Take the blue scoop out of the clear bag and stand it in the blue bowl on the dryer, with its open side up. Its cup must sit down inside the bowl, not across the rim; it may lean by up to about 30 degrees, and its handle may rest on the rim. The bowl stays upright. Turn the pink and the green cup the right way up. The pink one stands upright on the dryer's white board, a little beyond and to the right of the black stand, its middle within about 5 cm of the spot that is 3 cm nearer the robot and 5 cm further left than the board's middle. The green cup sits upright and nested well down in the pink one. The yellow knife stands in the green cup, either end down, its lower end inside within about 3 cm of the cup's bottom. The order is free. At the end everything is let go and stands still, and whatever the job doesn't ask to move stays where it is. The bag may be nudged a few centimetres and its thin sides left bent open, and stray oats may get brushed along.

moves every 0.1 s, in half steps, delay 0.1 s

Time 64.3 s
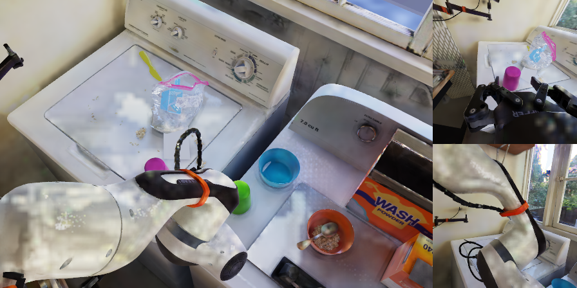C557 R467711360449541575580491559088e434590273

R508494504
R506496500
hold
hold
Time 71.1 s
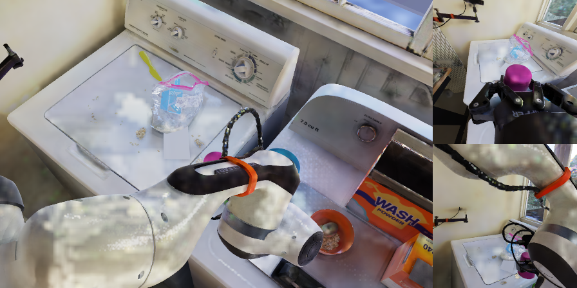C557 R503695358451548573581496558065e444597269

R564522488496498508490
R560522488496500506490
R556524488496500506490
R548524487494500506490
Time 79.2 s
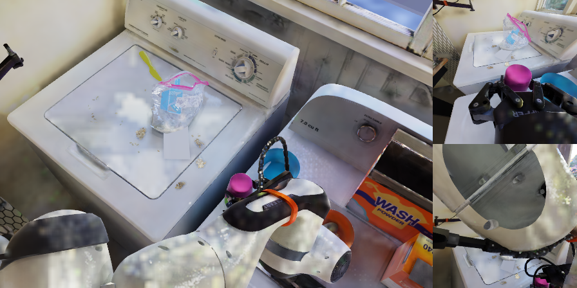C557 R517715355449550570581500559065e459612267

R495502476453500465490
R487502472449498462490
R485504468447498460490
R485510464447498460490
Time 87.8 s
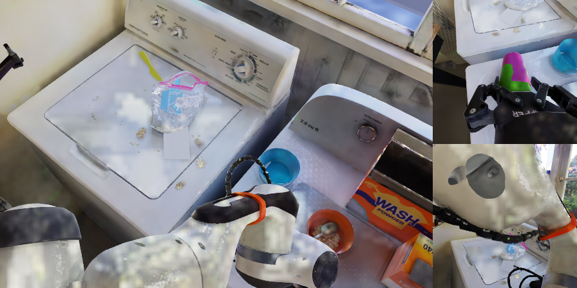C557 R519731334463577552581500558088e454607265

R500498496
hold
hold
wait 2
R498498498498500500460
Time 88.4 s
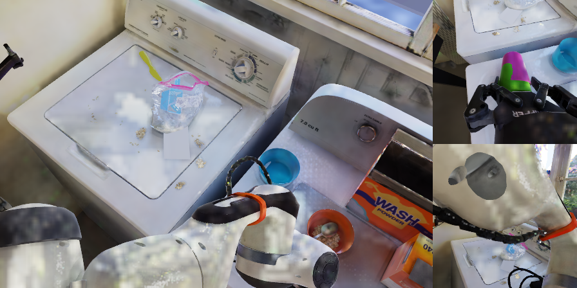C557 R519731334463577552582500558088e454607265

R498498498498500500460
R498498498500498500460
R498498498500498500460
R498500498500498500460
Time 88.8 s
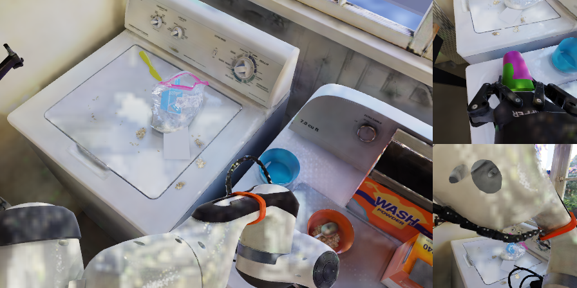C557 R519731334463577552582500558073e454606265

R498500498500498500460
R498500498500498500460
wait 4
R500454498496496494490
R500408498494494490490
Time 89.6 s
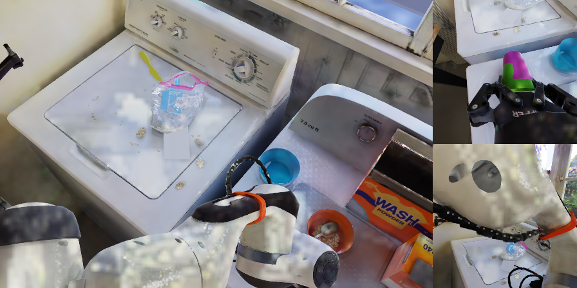C557 R519730334463577552581500558073e452605266

R500370498489488480490
R498350500485484470490
R494346498481480463490
R484354494477478461490
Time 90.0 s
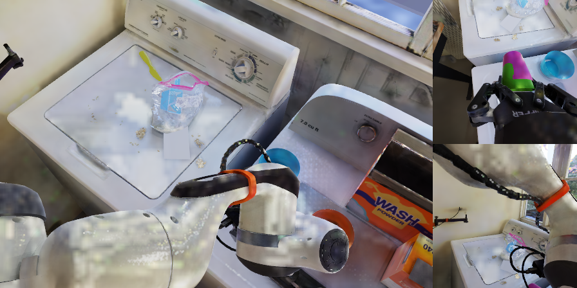C557 R522709335469583546577493564073e442596270

R480362487475478459490
R480368485475476459490
R482414483481484469490
R484460484487490482490
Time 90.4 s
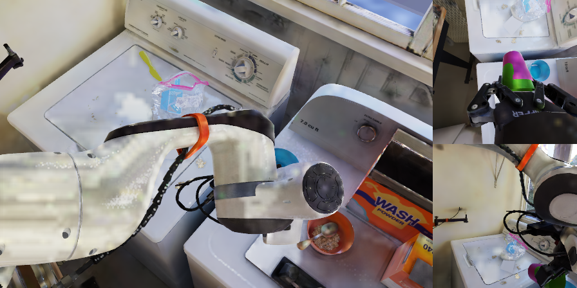C557 R521686335483592534568486572073e427587276

R488500484492494492490
R492520486
R498524490
R502522492
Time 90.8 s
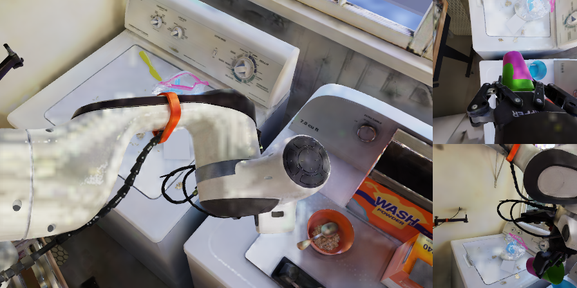C557 R519684334484594530566487574073e420585278

R506516494
R510510500
R508504504
R506502506
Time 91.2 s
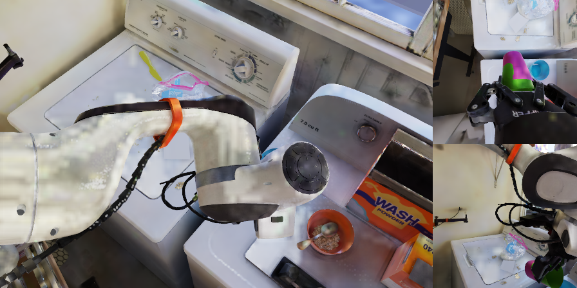C557 R519686333485594530565487574073e421585278

R504500504
hold
hold
hold
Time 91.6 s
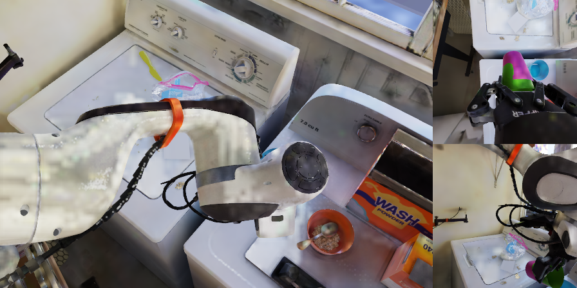C557 R519687333485594530565486574073e421585277

hold
R510500494500500498490e504502498
R535506479496500490490e510504496
R571514456491498480490e522508491
R610522431485494468490e534512487
R645526408481490457490e549518483
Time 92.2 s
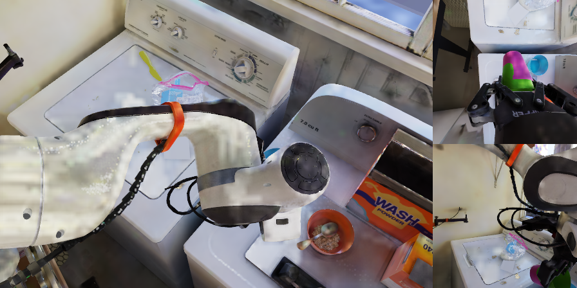C557 R527688327495597525563484576073e423586277

R671526395477486449490e561524482
R685524391474480443490e569530484
R689520396470474439490e574536486
R685514407466468439490e576540490
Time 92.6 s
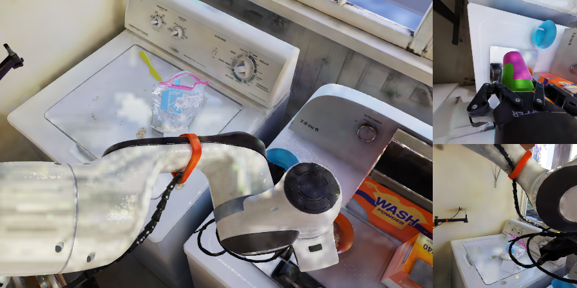C557 R554691309523596512551477583073e430589274

R672508423464462441490e576542494
R656504443464458443490e574544500
R633502462465456449490e568544504
R611502479467456455490e560542508
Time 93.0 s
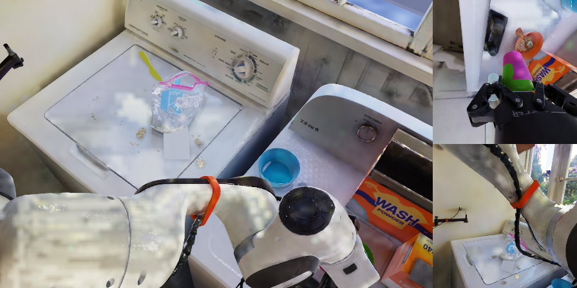C557 R578691297552585503526481595073e439594272

R586504495471460463490e552538510
R564504502477466471490e542532509
R544504505483476481490e530524511
R528502505488486490490e520516511
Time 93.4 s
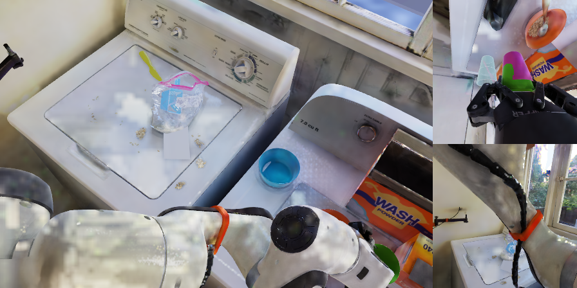C557 R588692296565576504506489599073e445598272

R518498503492492496490
R514498502494496498490
R510498500
R508502500
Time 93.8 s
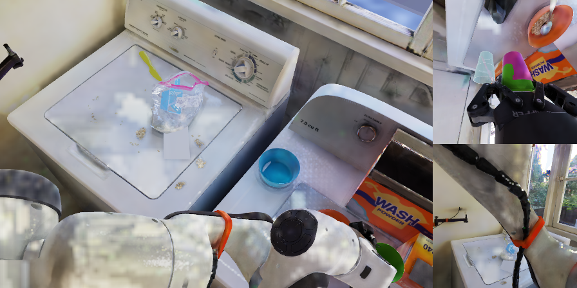C557 R589691297566575505503491600073e447599273

R506504500
R506504498
R504504498
R502502496
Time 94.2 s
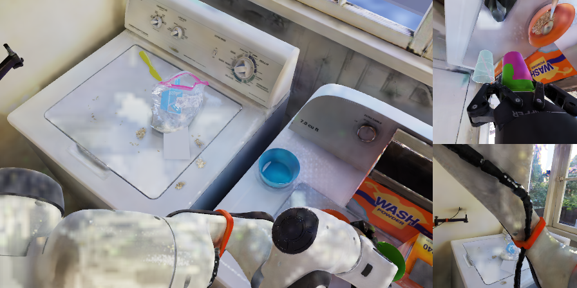C557 R590692297567575504502493600073e447599273

hold
hold
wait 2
R494528508
R490556516498500498490
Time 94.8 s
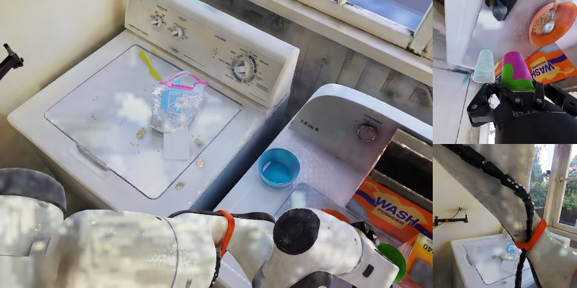C557 R590692296566575504502493600073e448600274

R489572522
R489586522
R492586516
R494576508506502498490
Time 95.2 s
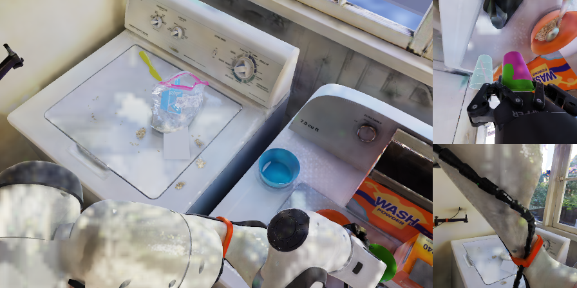C557 R589704299567575502501496600073e451604279

R496558504506504498490
R498546504504504498490
R500534504504502498490
R502528506504502496490
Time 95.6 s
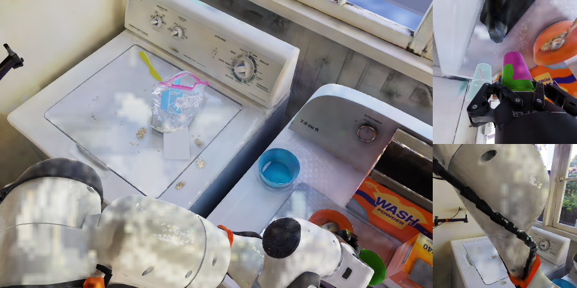C557 R588713299566575502501496600073e455608283

R502524504506502496490
R502522502506502498490
R502520504506502498490
R504518502506504498490
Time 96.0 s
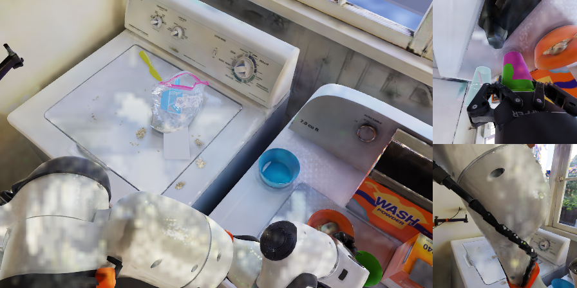C557 R588716299567574502501496600073e456610285

R504518502506504498490
R502518504506502498490
R502512504506502498490
R502506504506502498490
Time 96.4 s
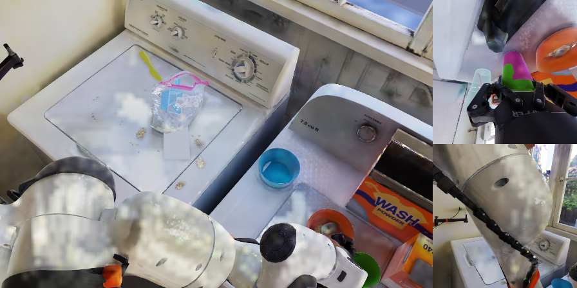C557 R589719299567574503501496600073e457611285

R502502502506504498490
R502500504506504498490
R502500504506504498490
hold
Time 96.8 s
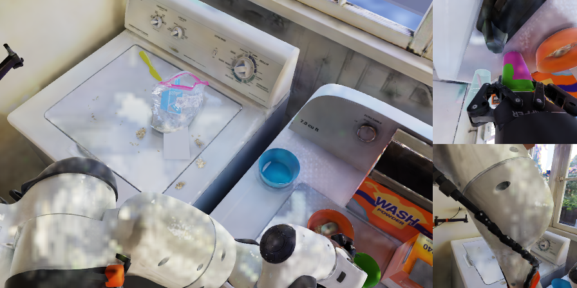C557 R589719299567574503502495600073e458612286

hold
hold
hold
hold
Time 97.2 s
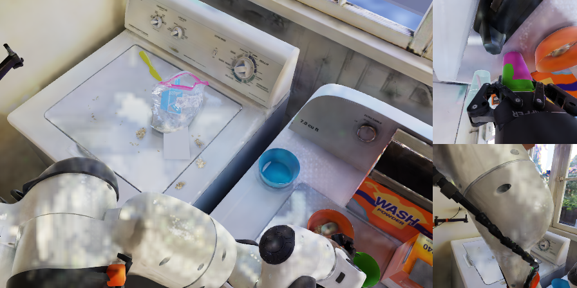C557 R589719300567574503502493600073e458612286

hold
R498500500498500500515
R498500500498500500515
R498500500500500500515
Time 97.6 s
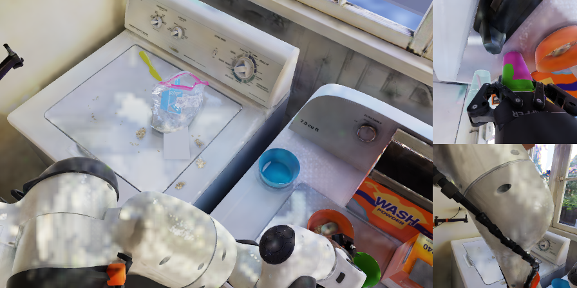C557 R589719300568574503502494600079e458612286

R498500500500500500509
hold
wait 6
R470464499
R442424496
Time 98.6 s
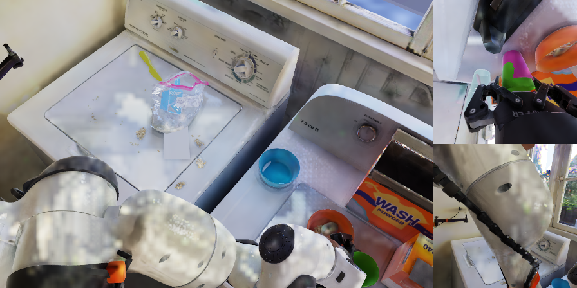C557 R589718300568573503502494600088e456610286

R434390496506506510489
R436396496506506512489
R438376492507510522492e406404417
R448358490509514530484
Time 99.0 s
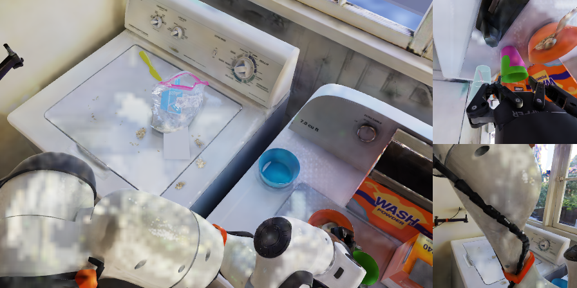C557 R585706300566575504507489599077e450603281

R454344493513518538484
R458334499515520542472
R466332501515520544481
R478382503511512532485
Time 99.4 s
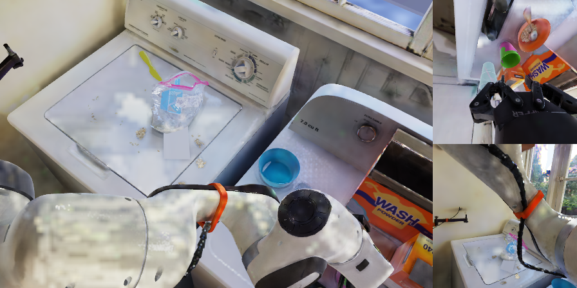C557 R581682298551586503523483596054e440594274

R486434506505504520492
R492482502502498512500
R492506502502496508500
R496506502502496506500
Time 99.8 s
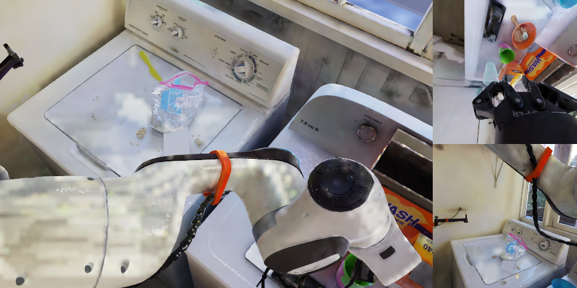C557 R579674299546589503527483595046e436592274

R496502502502496506500
R498496500
R500494500
R502494502
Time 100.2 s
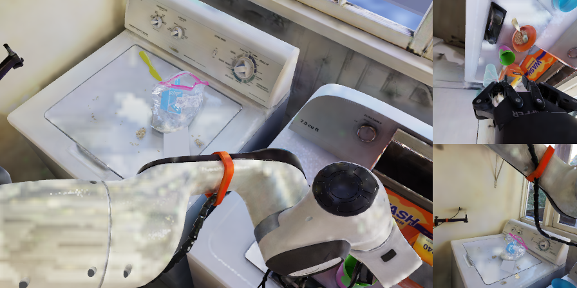C557 R579674299543590505526483595046e437592273

hold
hold
hold
hold
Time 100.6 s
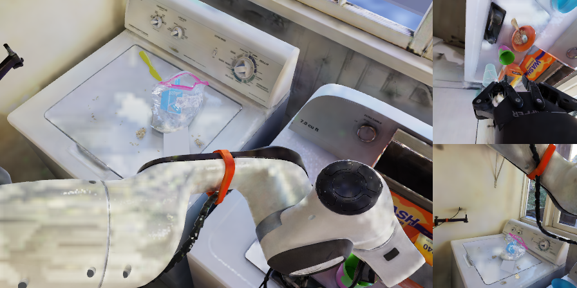C557 R579674299543590505525483595046e437592273

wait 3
R500500508e500500502
R499504536506502500500e504502508
R500508578512504502500e512508516
R496514632520508505500e523516527
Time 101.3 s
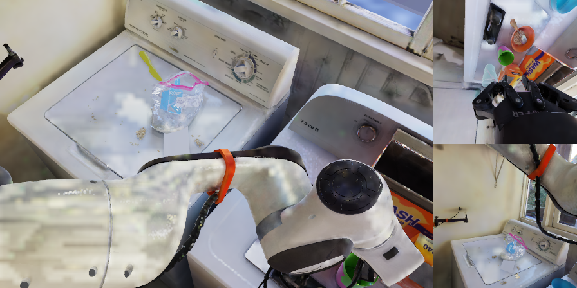C557 R579674302543590507525481595046e438593274

R491522684526512509500e533522539
R481528730534516513500e539530551
R466534763537520519500e544538563
R445538791541522523500e546546575
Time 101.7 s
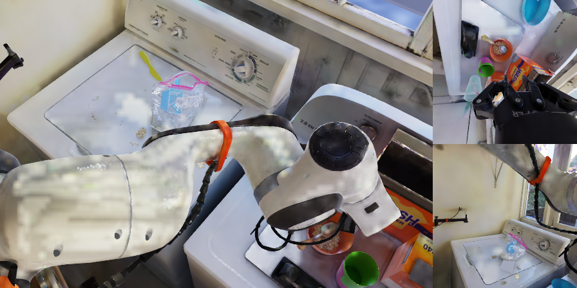C557 R575678334538590519531468590046e441596280

R460528707529518519500e534536557
R442532718529520523500e532540565
R417536742531524531500e530548577
R375542792535526541500e525556597
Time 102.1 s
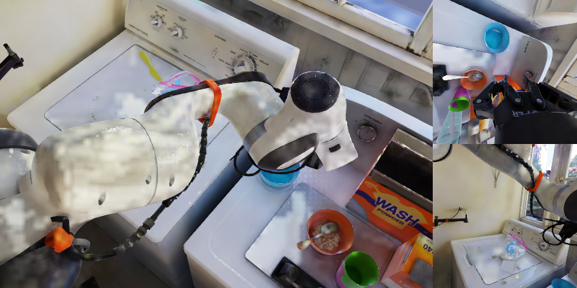C557 R564683371529590532542458580046e446601290

R399534727525520531500e518546579
R373538736523520535500e511552588
R345540742523524543500e503558596
R383530679517520535500e502546574
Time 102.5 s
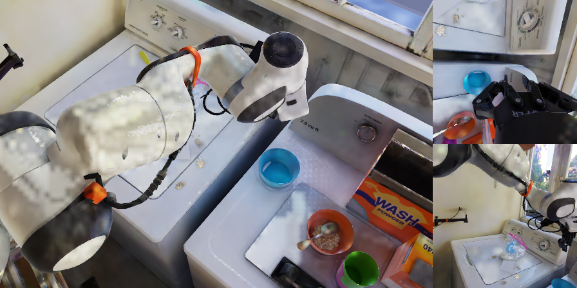C557 R542688411515589543557457570046e447608303

R346536702515520540500e491554588
R310542712513524546500e481560597
R355532660509520536500e484548576
R321538671507520540500e473554585
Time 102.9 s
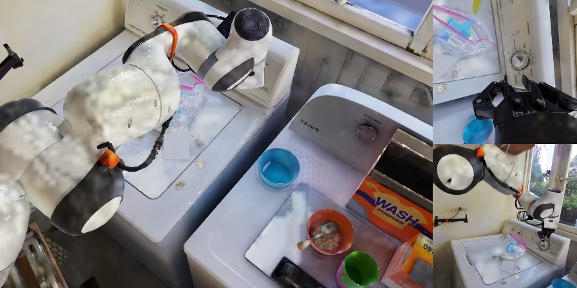C557 R515693442500587550570465562046e445614315

R297540670505522546500e465558587
R261544675500522552500e453566595
R322534627499518538500e464552573
R323534615495516536500e458552569
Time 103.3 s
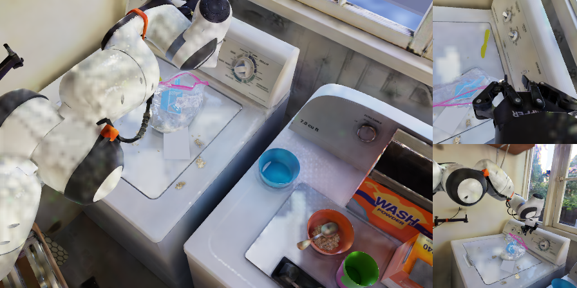C557 R481698466483584552580481557046e439621327

R327532599493518538500e456550563
R319532593493518538500e452550561
R325530583491516534500e452548555
R356528564491514528500e459540545
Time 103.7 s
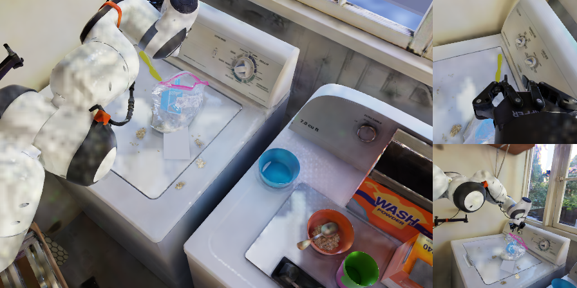C557 R454702479471581551585497553046e433627335

R407520541493512520500e471532531
R457512523494510512500e483520518
R490508510496508506500
R502504502496508504500
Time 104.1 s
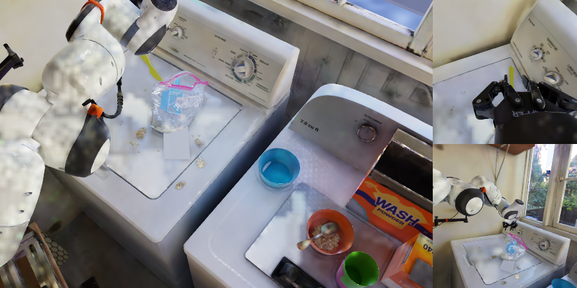C557 R442704485467580550586504551046e429631339

R502506500496506504500
R498508500496506502500
R498508500496506502500
R498508500496504502500
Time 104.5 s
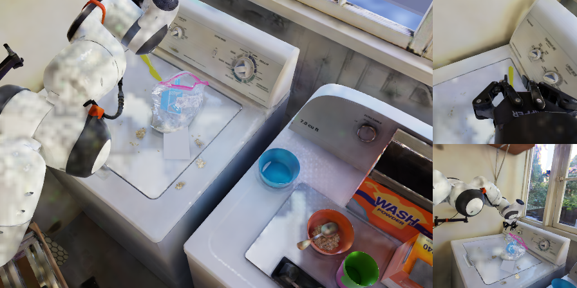C557 R442704485466579551587505549046e429631339

R498506500
hold
hold
hold
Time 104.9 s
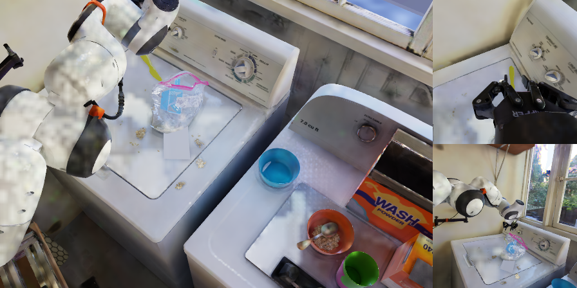C557 R442705485466580550587507548046e429631340

hold
hold
hold
hold
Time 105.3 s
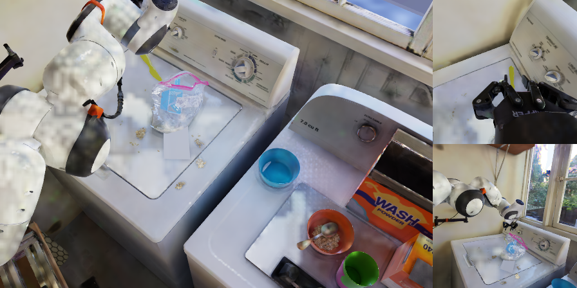C557 R442705485466580550587506548046e429632340

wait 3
R498528506
R494558514
R493574520
R493588526
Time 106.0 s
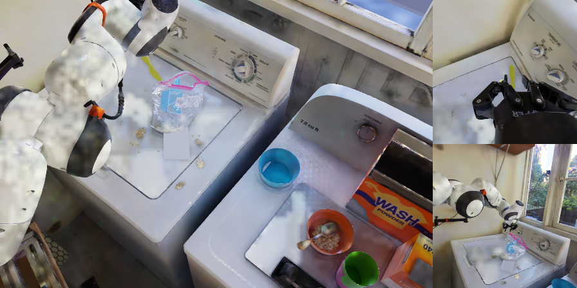C557 R441710485466580549587508548046e429635341

R497592532
R501582534504500496500
R503574532506500494500
R507560528506500494500
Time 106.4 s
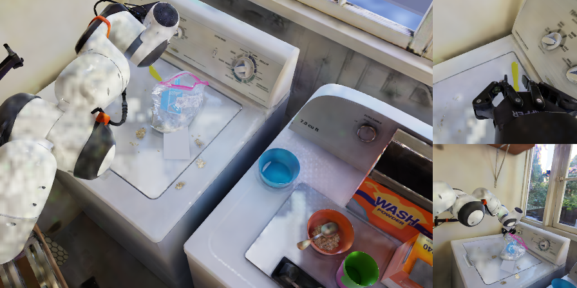C557 R439723487465581547587510548046e428644345

R507550524506500494500
R509538520506500494500
R509530518506500494500
R512524516506500494500
